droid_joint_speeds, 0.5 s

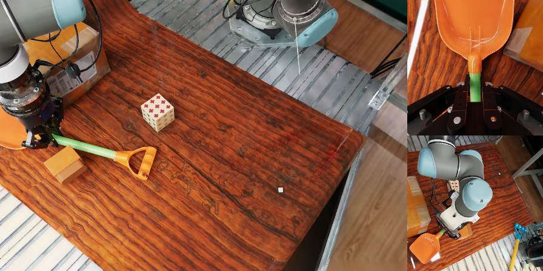R joints -21 -59 79 -109 -90 47, 674 -147 28, 0 -1 -100, -92 -40 0, 19. Camera 774 341 745, -40 -28 -87, -62 78 4

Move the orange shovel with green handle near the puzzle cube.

[0.00, -0.02, -0.08, 0.11, 0.00, 0.00, 1.00]
